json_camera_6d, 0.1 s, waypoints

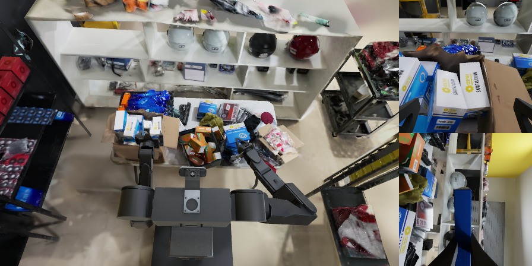R 217 40 1288, -50 -70 51, -3 -58 -82, 9. L -266 -1 1234, -3 -65 76, 100 1 4, 99. Camera 1439, 2 -50 -87
{"right": {"position": [0.217, 0.040, 1.288], "rotation": [-0.866, 0.424, -0.265, -0.032, -0.575, -0.817], "gripper": 0.009}, "left": {"position": [-0.266, -0.001, 1.234], "rotation": [0.035, -0.762, -0.647, 0.999, 0.010, 0.042], "gripper": 0.099}}

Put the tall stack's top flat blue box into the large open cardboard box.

{"right": {"position": [0.170, 0.027, 1.274], "rotation": [-0.865, 0.428, -0.263, -0.033, -0.570, -0.821], "gripper": 0.000}, "left": {"position": [-0.307, 0.004, 1.205], "rotation": [0.035, -0.762, -0.647, 0.999, 0.010, 0.042], "gripper": 0.099}}
